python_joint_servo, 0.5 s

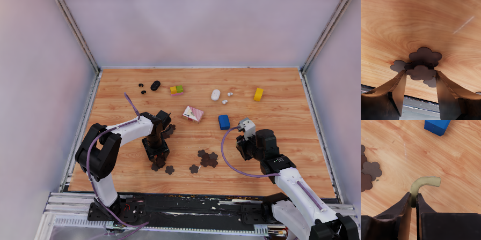R joints 15 52 24 -11 -13 -11, 251 -206 92, 67 42 -61, 54 -84 1, 9. L joints -32 106 65 -53 -1 -57, 221 134 22, -7 5 -100, 43 -90 -7, 40. Camera -144 -19 973, 51 6 -86, 2 -100 -5
right.servo_j([0.269, 0.913, 0.422, -0.184, -0.235, -0.193])
right.gripper.move(0.009)
left.servo_j([-0.552, 1.847, 1.129, -0.927, -0.012, -1.001])
left.gripper.move(0.040)

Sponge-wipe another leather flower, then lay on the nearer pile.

right.servo_j([0.269, 0.913, 0.422, -0.181, -0.235, -0.193])
right.gripper.move(0.000)
left.gripper.move(0.052)
